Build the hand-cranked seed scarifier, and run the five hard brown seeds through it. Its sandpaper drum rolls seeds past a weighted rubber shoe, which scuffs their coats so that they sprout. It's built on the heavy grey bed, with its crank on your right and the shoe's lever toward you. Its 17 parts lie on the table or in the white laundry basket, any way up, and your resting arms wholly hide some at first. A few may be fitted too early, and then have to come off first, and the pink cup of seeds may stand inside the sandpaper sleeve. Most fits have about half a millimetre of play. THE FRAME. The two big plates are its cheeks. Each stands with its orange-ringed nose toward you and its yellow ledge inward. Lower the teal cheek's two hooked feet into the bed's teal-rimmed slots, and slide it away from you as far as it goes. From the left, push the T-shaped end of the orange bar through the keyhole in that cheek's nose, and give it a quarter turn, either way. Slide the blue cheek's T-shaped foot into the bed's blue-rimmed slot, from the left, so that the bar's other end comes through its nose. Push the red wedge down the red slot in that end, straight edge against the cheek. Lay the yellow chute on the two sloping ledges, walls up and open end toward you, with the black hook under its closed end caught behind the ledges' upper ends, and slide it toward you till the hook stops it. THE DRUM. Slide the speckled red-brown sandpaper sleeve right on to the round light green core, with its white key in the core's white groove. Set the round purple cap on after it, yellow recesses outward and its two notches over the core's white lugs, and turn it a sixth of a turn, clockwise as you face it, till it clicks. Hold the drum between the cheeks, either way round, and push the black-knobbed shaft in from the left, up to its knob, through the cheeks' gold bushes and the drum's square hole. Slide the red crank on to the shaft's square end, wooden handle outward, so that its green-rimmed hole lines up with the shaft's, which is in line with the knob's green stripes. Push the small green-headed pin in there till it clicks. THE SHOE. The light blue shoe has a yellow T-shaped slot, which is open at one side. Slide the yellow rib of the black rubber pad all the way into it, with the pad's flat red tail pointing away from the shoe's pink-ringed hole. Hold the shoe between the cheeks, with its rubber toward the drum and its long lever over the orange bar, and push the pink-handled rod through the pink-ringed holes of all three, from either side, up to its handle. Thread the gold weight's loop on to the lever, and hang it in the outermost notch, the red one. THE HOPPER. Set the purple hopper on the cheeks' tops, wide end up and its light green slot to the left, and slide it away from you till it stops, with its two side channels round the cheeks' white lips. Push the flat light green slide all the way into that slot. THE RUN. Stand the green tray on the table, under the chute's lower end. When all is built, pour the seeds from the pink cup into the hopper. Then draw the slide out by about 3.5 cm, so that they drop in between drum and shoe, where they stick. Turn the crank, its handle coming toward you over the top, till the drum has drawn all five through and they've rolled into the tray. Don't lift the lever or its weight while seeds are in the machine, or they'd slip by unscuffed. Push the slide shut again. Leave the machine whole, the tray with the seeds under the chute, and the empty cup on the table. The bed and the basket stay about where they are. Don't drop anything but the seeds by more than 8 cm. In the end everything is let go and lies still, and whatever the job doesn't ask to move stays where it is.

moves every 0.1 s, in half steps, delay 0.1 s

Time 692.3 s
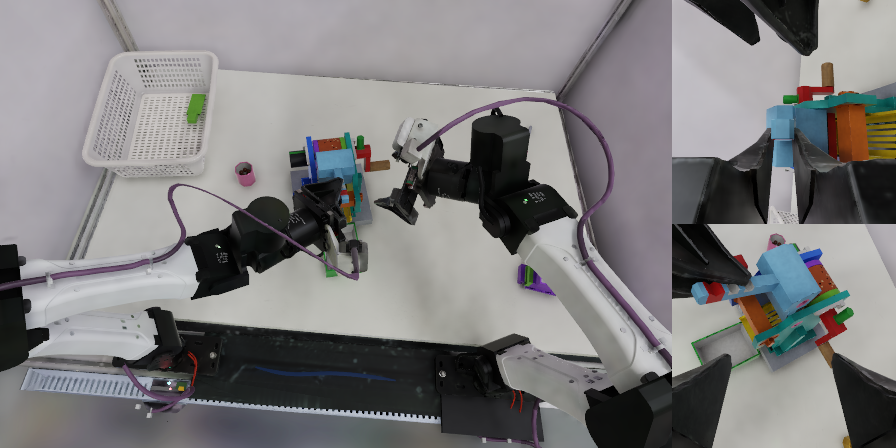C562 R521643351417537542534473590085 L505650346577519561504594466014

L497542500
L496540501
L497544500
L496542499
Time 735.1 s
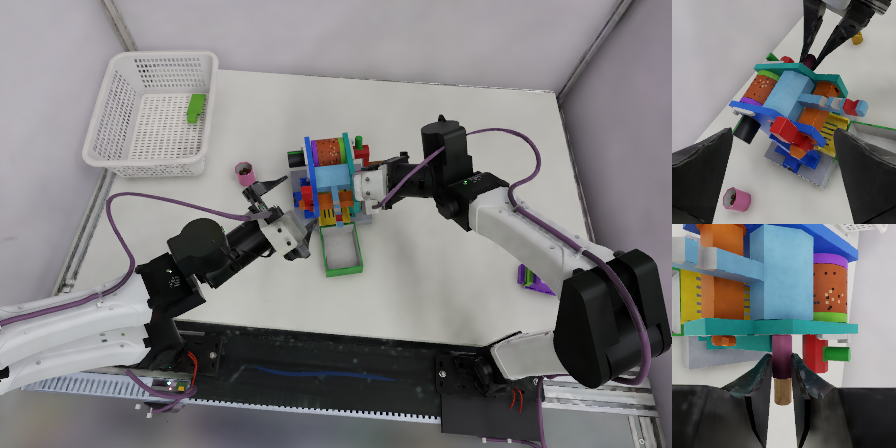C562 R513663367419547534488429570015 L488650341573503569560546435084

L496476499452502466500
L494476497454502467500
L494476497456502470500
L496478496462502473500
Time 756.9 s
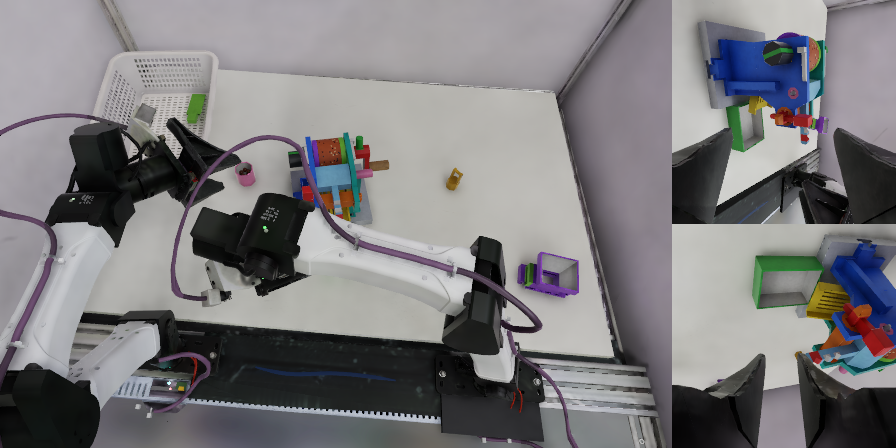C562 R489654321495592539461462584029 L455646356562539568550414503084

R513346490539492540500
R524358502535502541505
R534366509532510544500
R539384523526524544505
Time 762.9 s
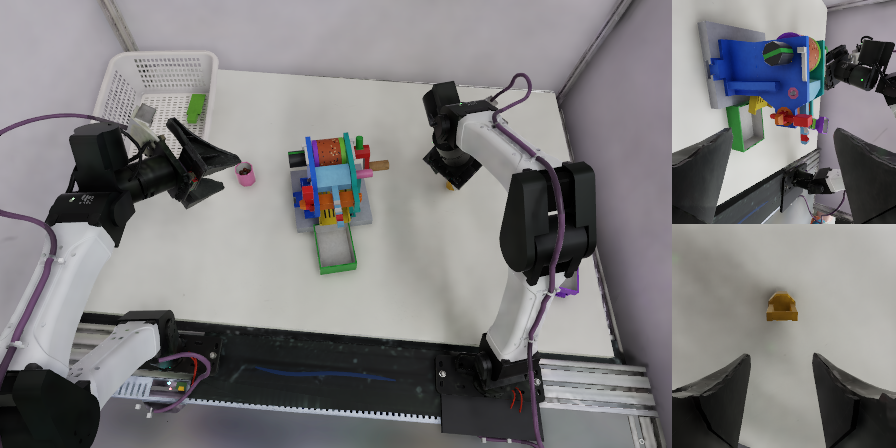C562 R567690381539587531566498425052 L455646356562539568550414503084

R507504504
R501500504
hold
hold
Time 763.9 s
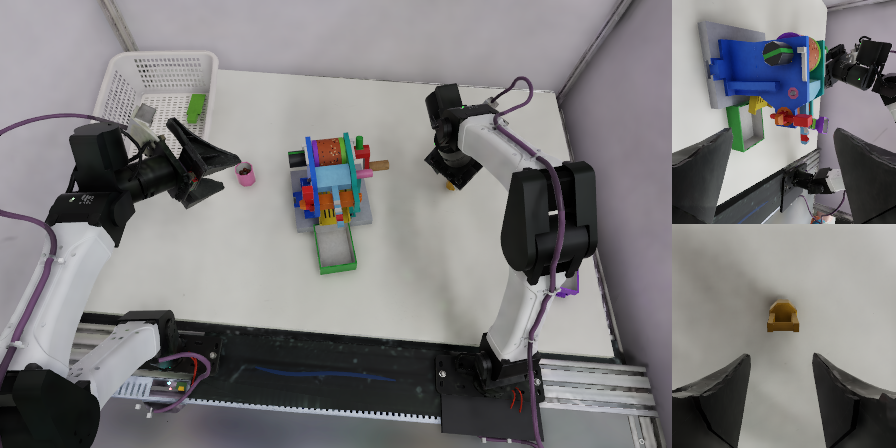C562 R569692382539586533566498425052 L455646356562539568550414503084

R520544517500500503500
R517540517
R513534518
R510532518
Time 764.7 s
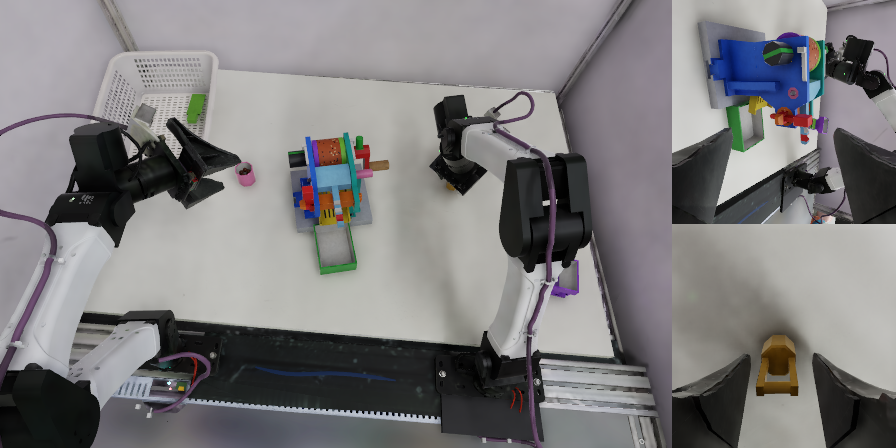C562 R573702386539586532566499425052 L455646356562539568550414503084

R499506501
R499506501
R500506500
R499506499
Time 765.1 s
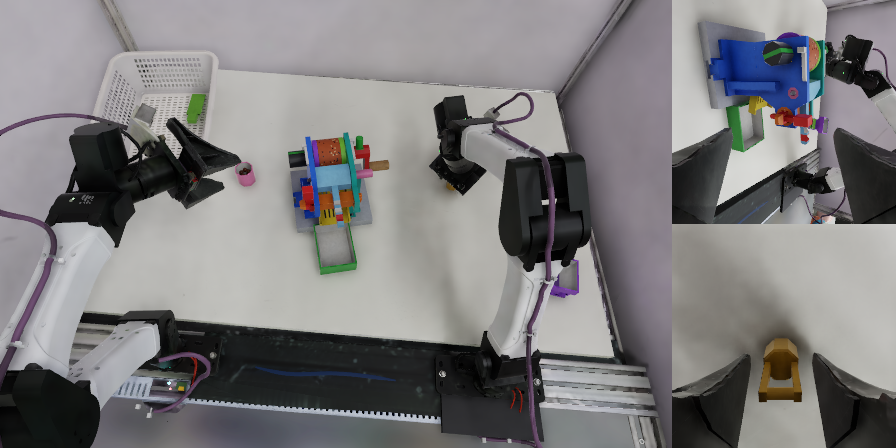C562 R573702386538586533566499425052 L455646356562539568550414503084

R499506499
R499504499
R500502500500500500460
R500500500500500500460
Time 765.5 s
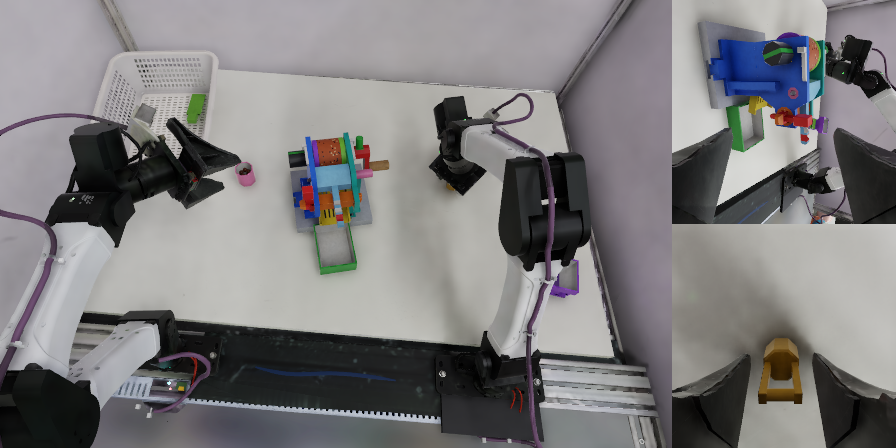C562 R573703386538587533566499425040 L455646356562539568550414503084

R501500501500500500460
R500500500500500500475
R500500500500500500475
R500500500500500500475
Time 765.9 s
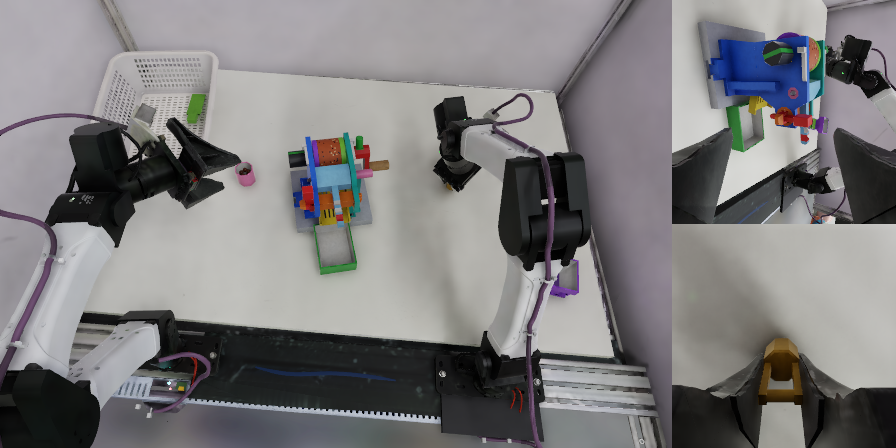C562 R573703386538587533567499425026 L455646356562539568550414503084

R500486500
R500472500
R501452499
R501432499
R500422503
R500416508507500499490
R500426508508500500490
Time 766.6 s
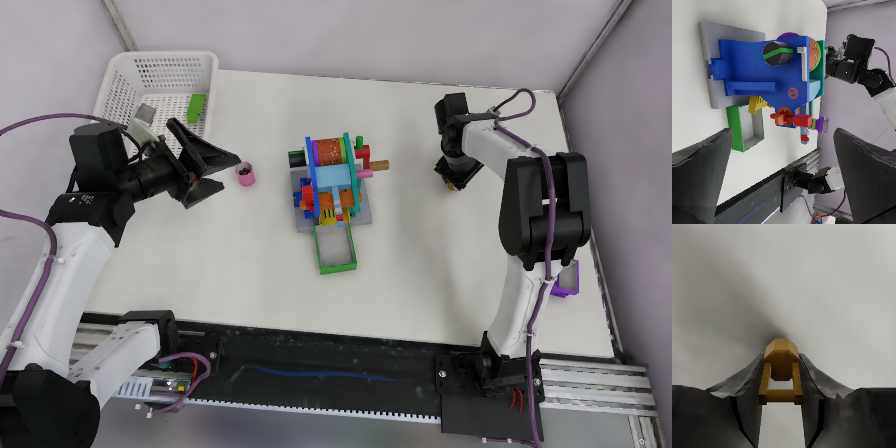C562 R573700385538588529567496425026 L455646356562539568550414503084

R500436506508500500490
R500440508511500500490
R498440513511500500490
R498440516514500500490
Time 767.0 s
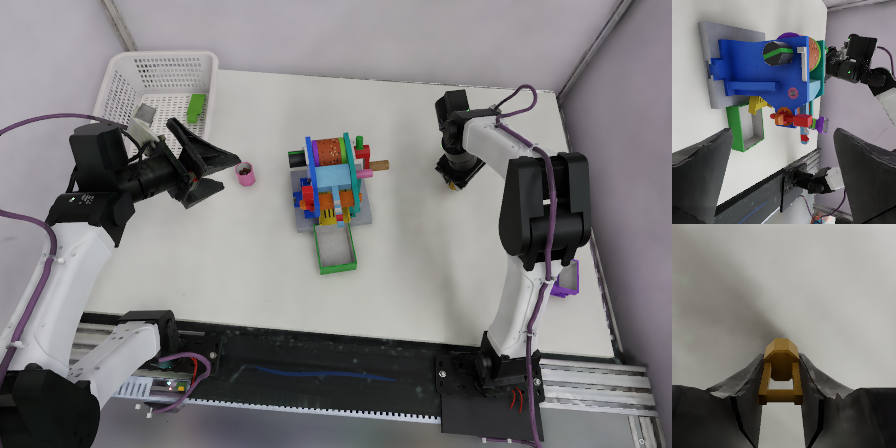C562 R573699384538588527566494426026 L455646356562539568550414503084

R498440516514500500490
R498446516514500500490
R498462513508500500490
R500486506
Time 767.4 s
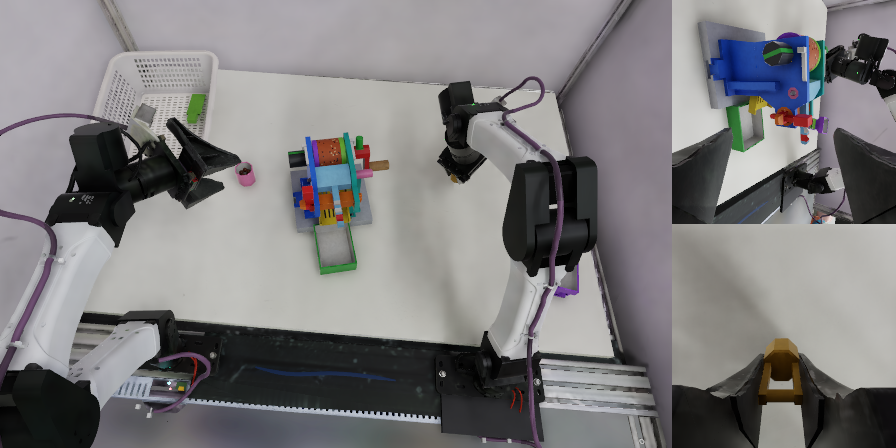C562 R573691386537586534567500425026 L455646356562539568550414503084

R501508499
R501516493
R503516494
R501516496
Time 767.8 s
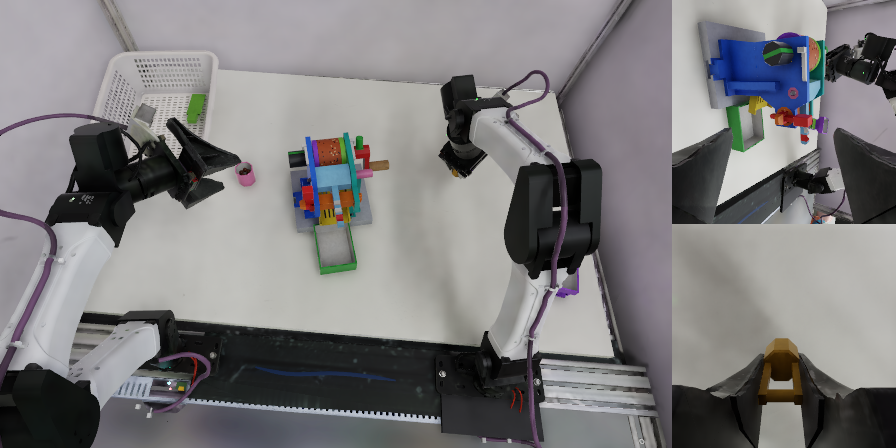C562 R573690387537586534566500425026 L455646356562539568550414503084

R500516497
R501514499
R501514499
R501514499
R501510499
R501506499
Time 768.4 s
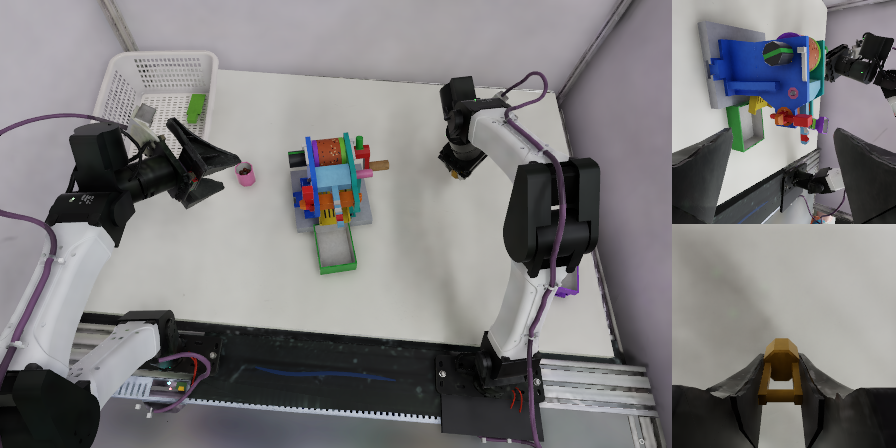C562 R573691386537587532567499425026 L455646356562539568550414503084

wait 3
R485476493
R469454486
R449418471500498500490
R431382464504496501490
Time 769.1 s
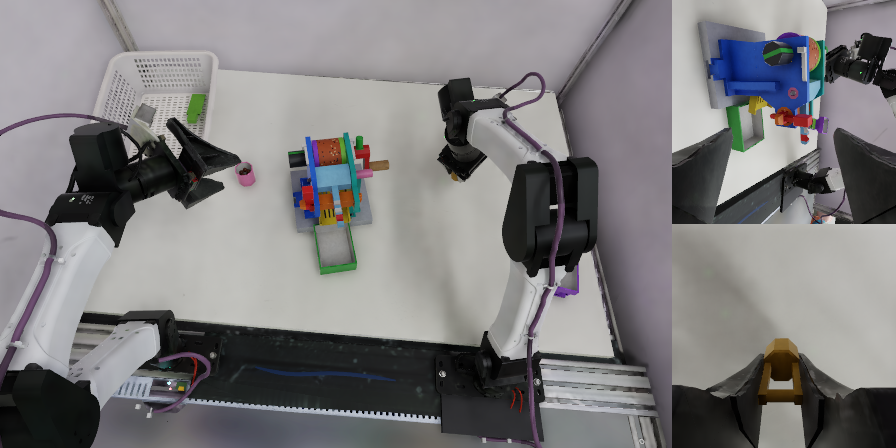C562 R571691384538587530567495426026 L455646356562539568550414503084

R413364454506492503490
R406360441508488503490
R413380434507484504490
R423406433506484503490
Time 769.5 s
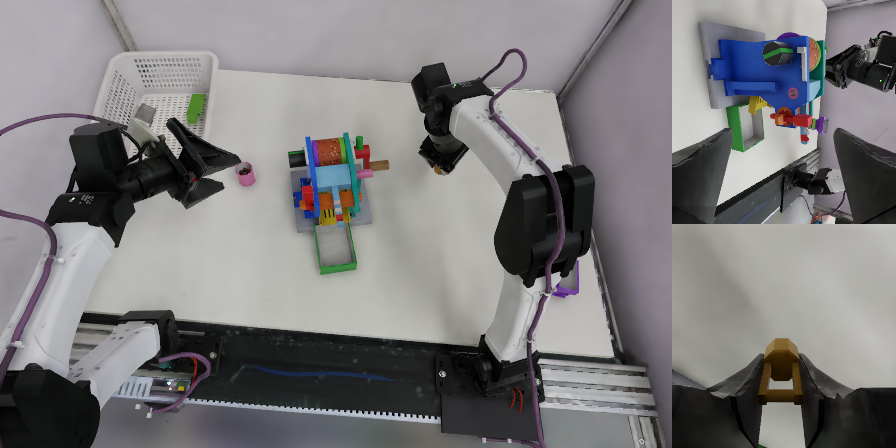C562 R556675379535587535575497434026 L455646356562539568550414503084

R433426434503484503490
R455442454503492503490
R455442457506490503490
R448438456507486504490
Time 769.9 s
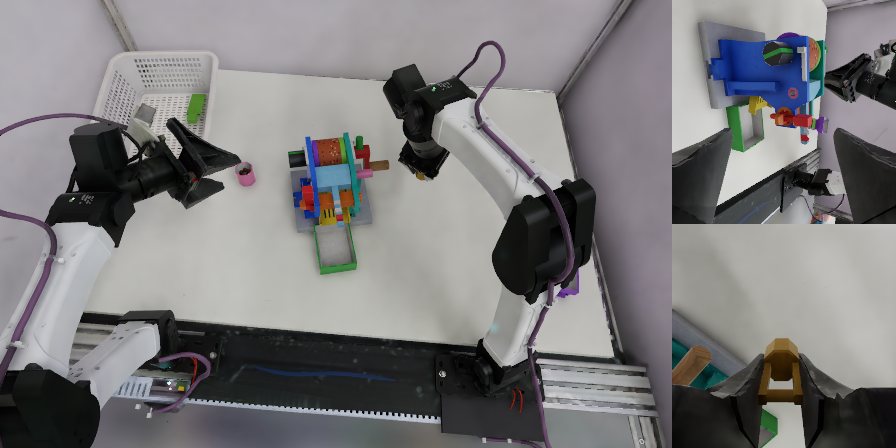C562 R546671371532588536581495442026 L455646356562539568550414503084

R437434444508482506490
R448438456510486507490
R450438451510484507490
R451442447507484507490
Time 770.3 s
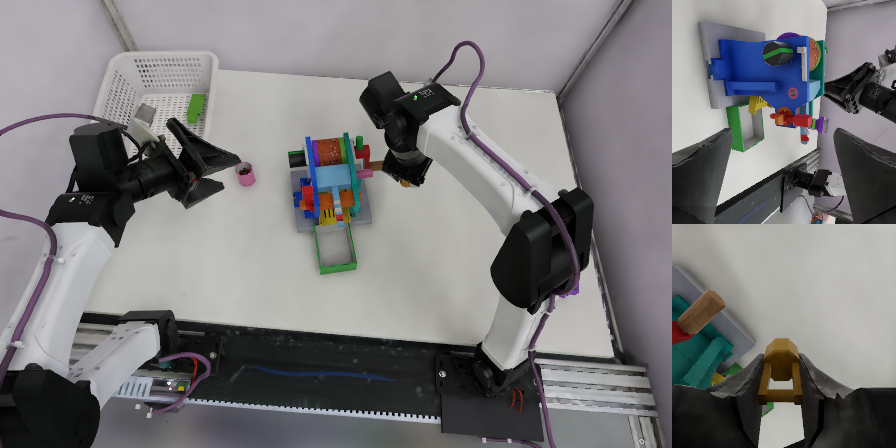C562 R537666364527588540587495451026 L455646356562539568550414503084

R444442437506480506490
R454448447506484506490
R455448443507482507490
R458448440506482509490
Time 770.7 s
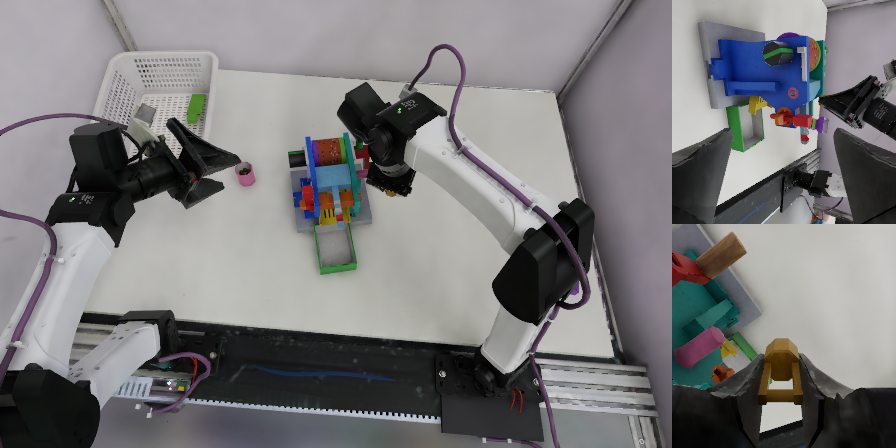C562 R529664356523588543592494462026 L455646356562539568550414503084

R454446430506478509490
R464452440504482507490
R464458435503480506490
R468462430503478506490
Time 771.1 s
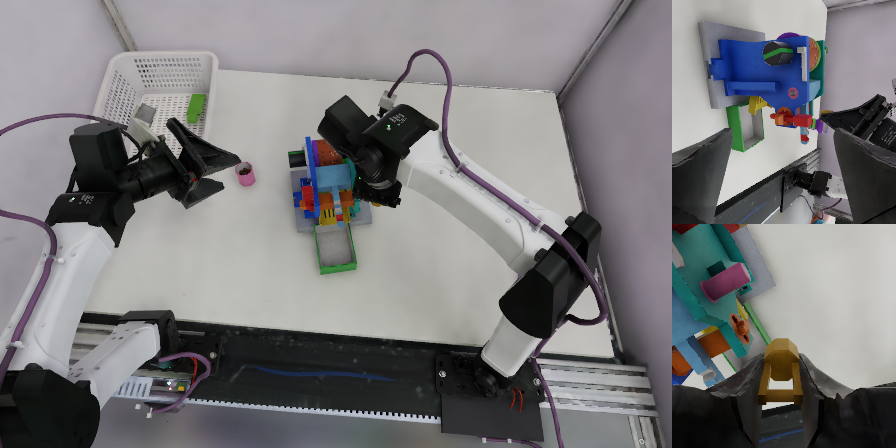C562 R521659348516587546596496474026 L455646356562539568550414503084

R463462419501472507490
R472466432501478507490
R477470428500476506490
R477478425497474503490
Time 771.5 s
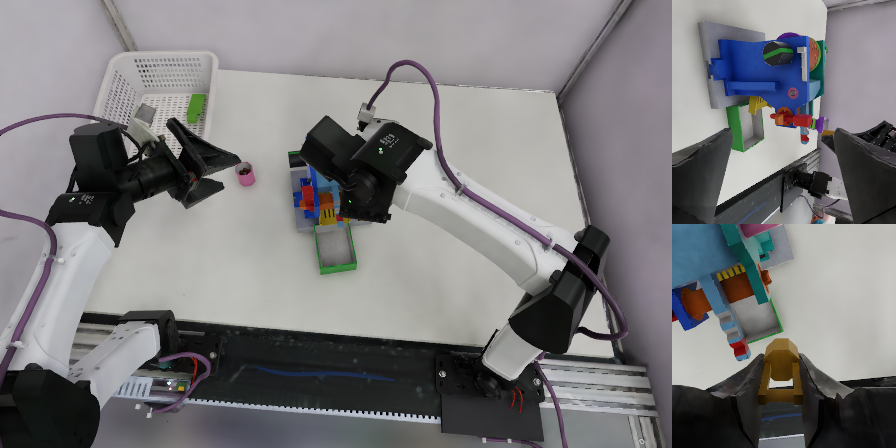C562 R515656339508586550599499486026 L455646356562539568550414503084

R475482418496470501490
R471486408497464503490
R473490406497462503490
R477508425497466506490
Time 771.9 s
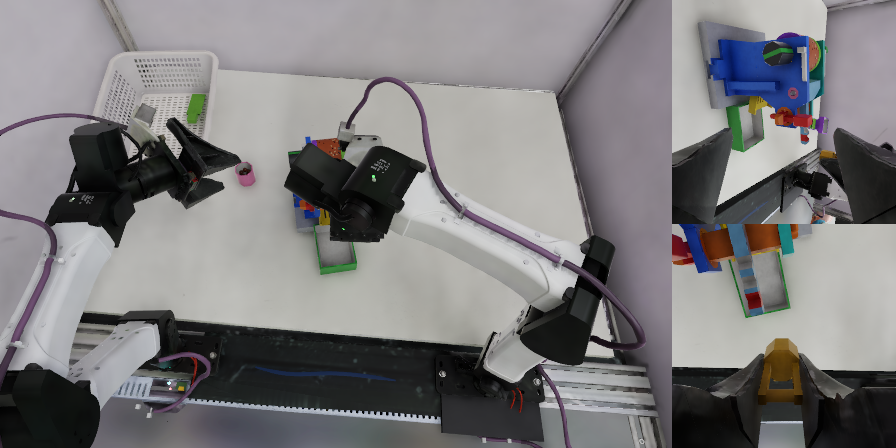C562 R511656328502587550600496503026 L455646356562539568550414503084

R472520446499470507490
R476544484497480508490
R479556513497488508490
R479542518498492513490
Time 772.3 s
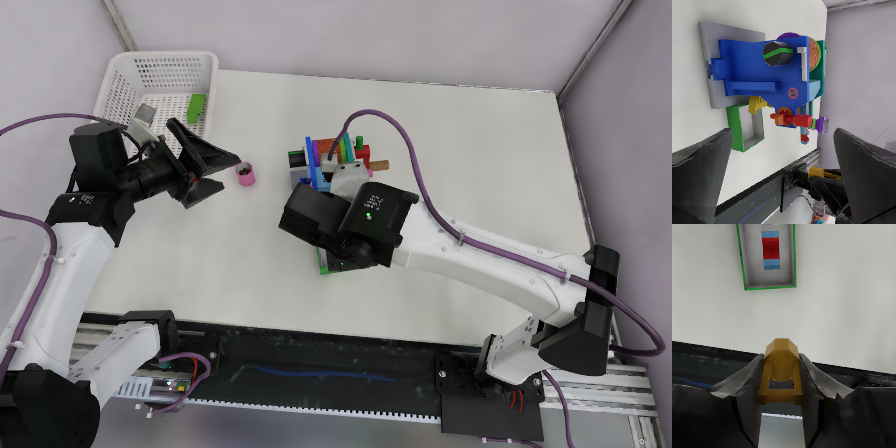C562 R509663323498587549599493515026 L455646356562539568550414503084

R480534528500494514490
R479528530500496514490
R481530530498496513490
R483520520498496513490
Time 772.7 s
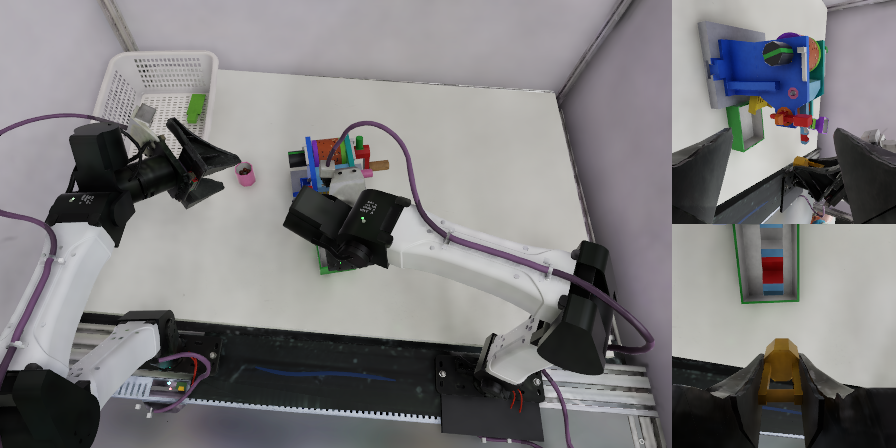C562 R509670327497587550599495516026 L455646356562539568550414503084

R483514520497496511490
R480508520496496510490
R481504521496498510490
R484506521496498507490
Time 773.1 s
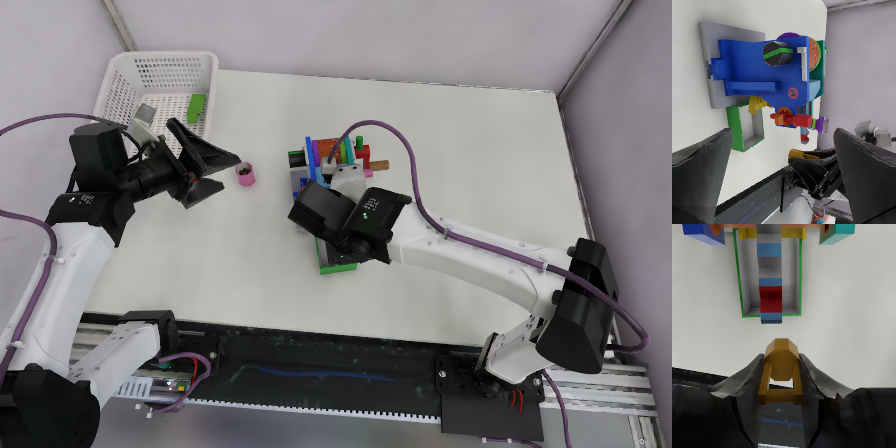C562 R509672331495587550599496516026 L455646356562539568550414503084

R483502517496498507490
R480496517497496508490
R480494517497496508490
R477490520497498511490
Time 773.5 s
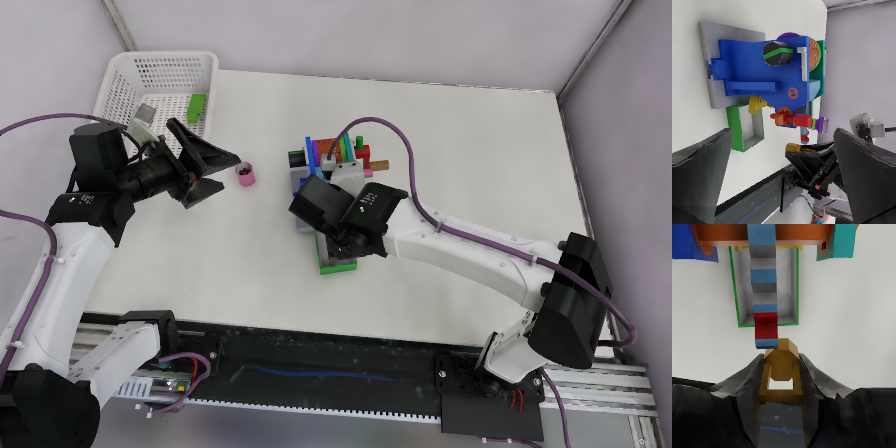C562 R509674333496587549598495516026 L455646356562539568550414503084

R479486515497498511490
R477484511498498513490
R476482507498498513490
R476482504498498513490
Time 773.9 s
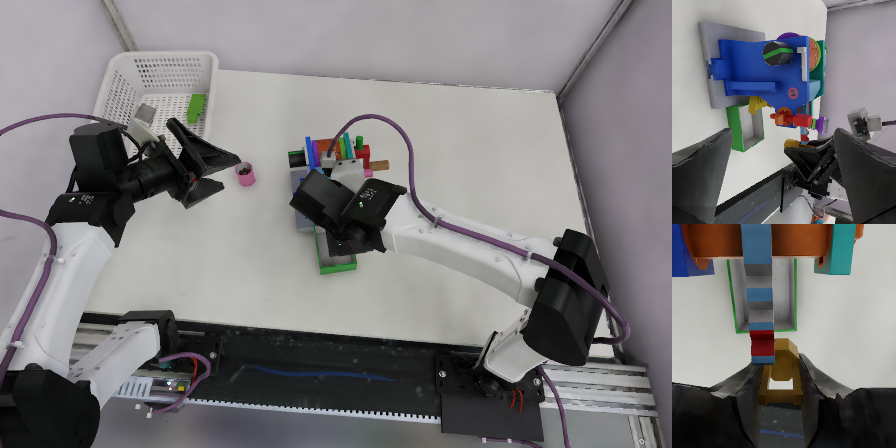C562 R509675335497587549598495516026 L455646356562539568550414503084

R477482503498498513490
R477482503498498513490
R480484503498498510490
R486490503499498507490
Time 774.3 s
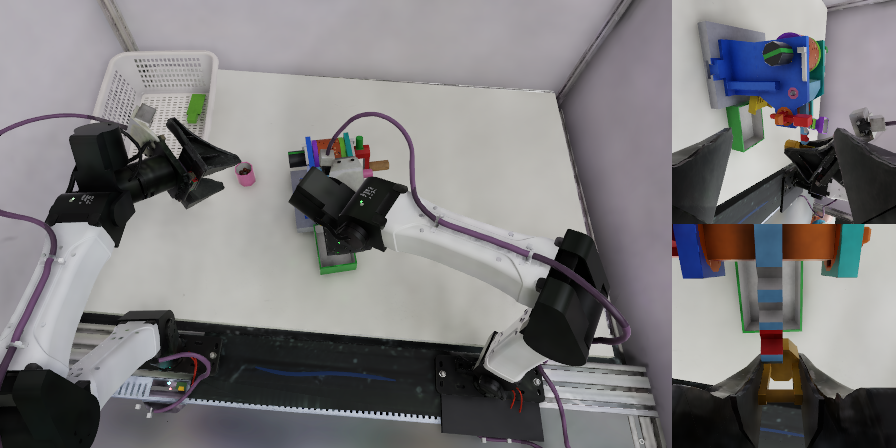C562 R507673335493587549598498517026 L455646356562539568550414503084

R493496501
hold
hold
hold
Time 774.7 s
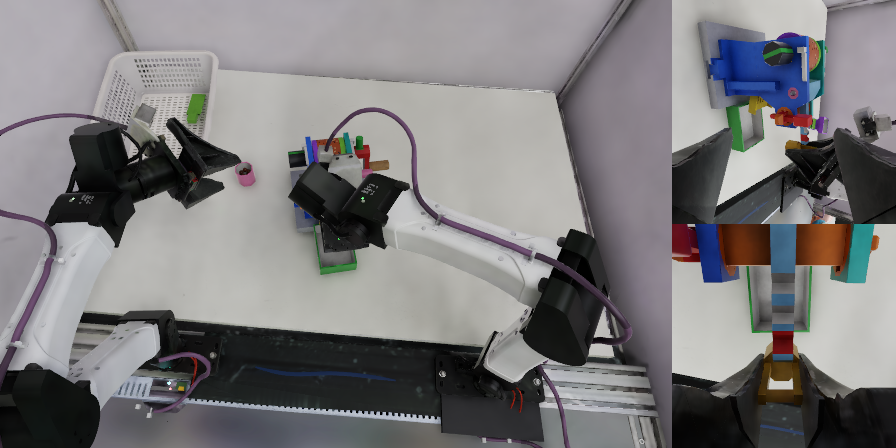C562 R506672335491587548598500518026 L455646356562539568550414503084

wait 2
R500502503
R500502506
R498502510
R498500513
R497496517
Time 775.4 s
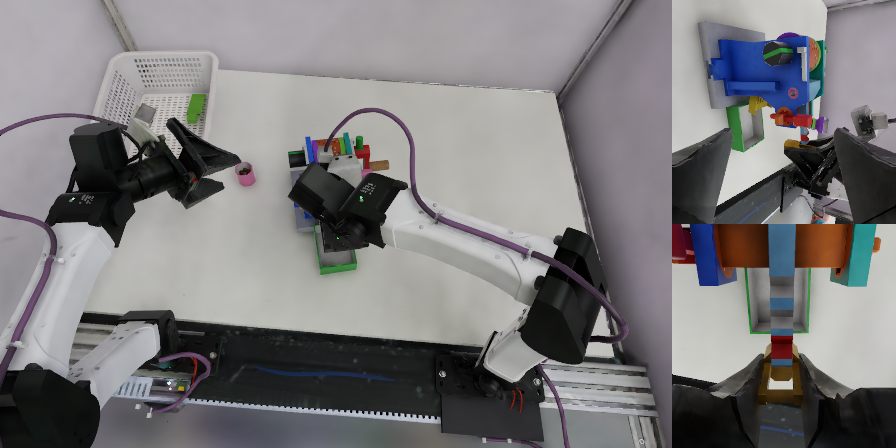C562 R506673336492588548598499518026 L455646356562539568550414503084

R496494518501502501490
R494494520
R493494518
R494496514
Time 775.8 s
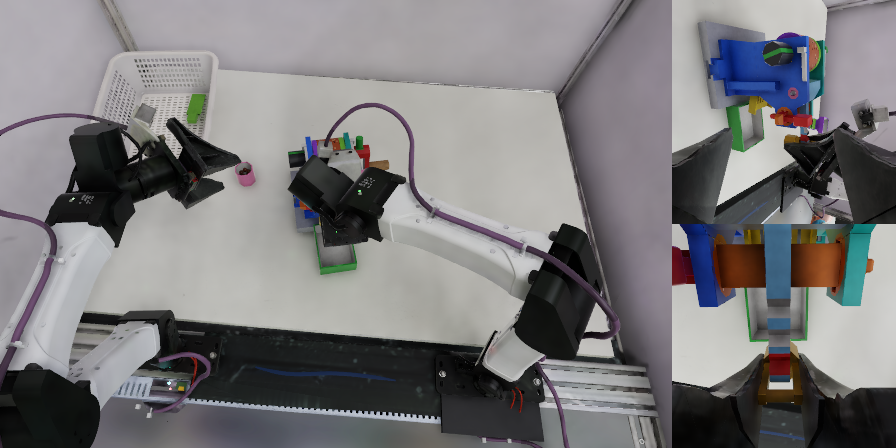C562 R506673339493587548599499516026 L455646356562539568550414503084

R494494514
R496494516
R494494514
R496496510
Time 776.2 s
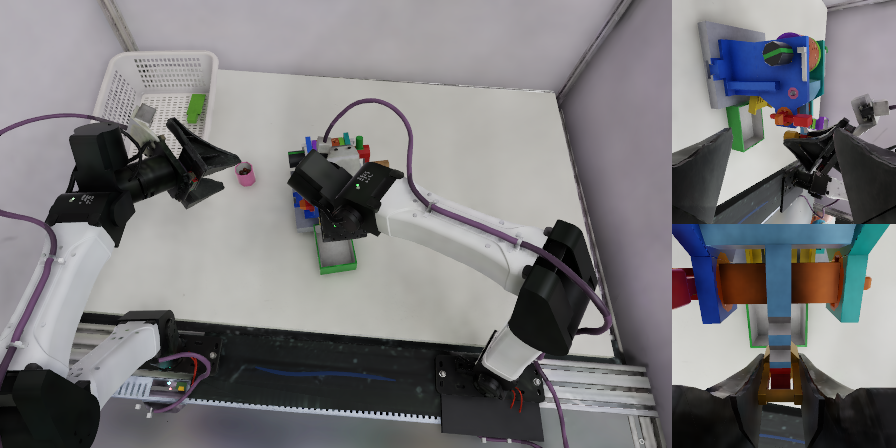C562 R505673341493587548599499516026 L455646356562539568550414503084

R496496504
R496496501
R496496501
R496494501
R496494501
R499496501
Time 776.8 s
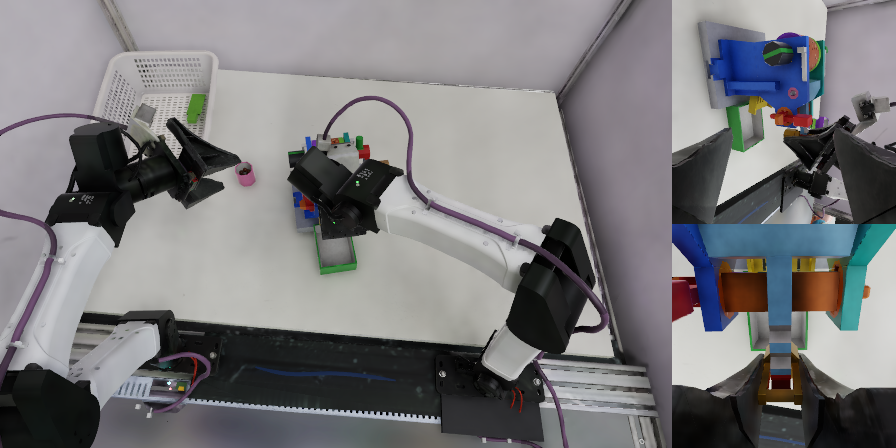C562 R505673342492587548599500517026 L455646356562539568550414503084

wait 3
R501506499
R501512499
R501518499
R501524499
R503524497
